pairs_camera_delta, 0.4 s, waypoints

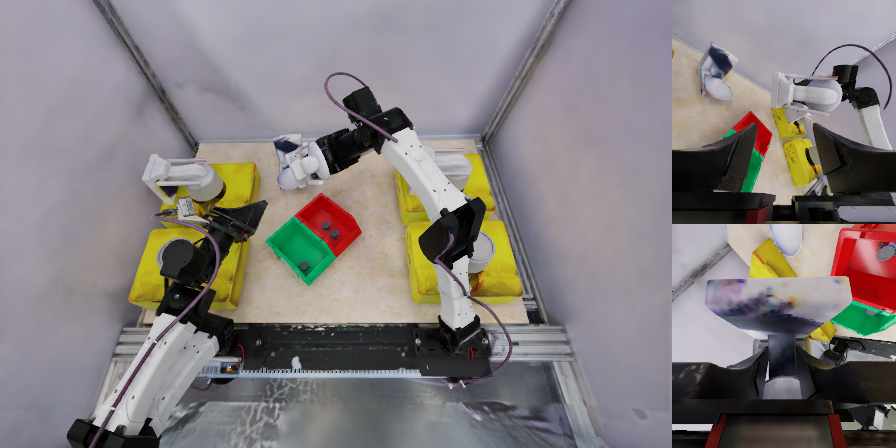R -56 -158 756, -65 15 75, 41 89 18, 41. L -192 -38 688, 34 -87 36, 52 -14 -84, 82. Camera 857, -3 -49 -87

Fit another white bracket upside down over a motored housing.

R: position x=-43 y=+28 z=-34 rotation rx=-17.3 ry=-13.5 rz=+2.4 grip=-41 | L: position x=-1 y=-27 z=-1 rotation rx=+2.3 ry=+3.3 rz=-6.5 grip=+1
